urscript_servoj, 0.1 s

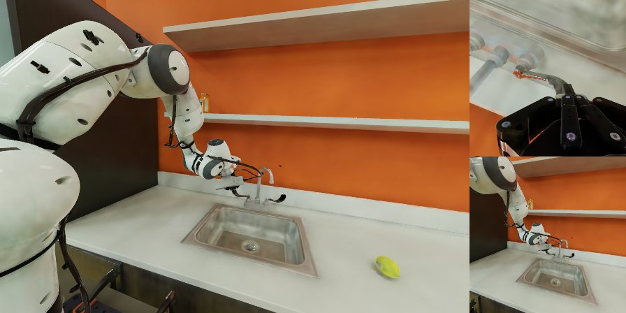R joints -2 36 -5 -112 21 183 -48, 731 -134 208, 55 -12 -83, -23 93 -29, 0. Camera -94 -348 539, 95 25 -15, 27 -96 5
servoj([-0.0394, 0.6362, -0.0923, -1.9611, 0.3716, 3.1982, -0.8363])
rq_move(255)

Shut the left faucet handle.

servoj([0.0066, 0.6824, -0.1335, -1.9038, 0.3856, 3.1764, -0.7932])
